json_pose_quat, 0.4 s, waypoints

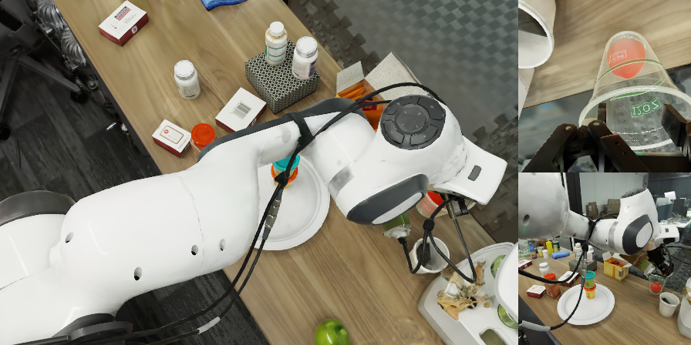R 899 -161 96, 46 -19 -87, 38 93 0, 51. Camera 468 -210 833, 20 32 -93, 84 -54 0
{"arm": {"position": [0.899, -0.161, 0.096], "rotation": [0.250, 0.186, 0.949, -0.049], "gripper": 0.051}}

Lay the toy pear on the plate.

{"arm": {"position": [0.885, -0.160, 0.114], "rotation": [0.252, 0.187, 0.948, -0.049]}}
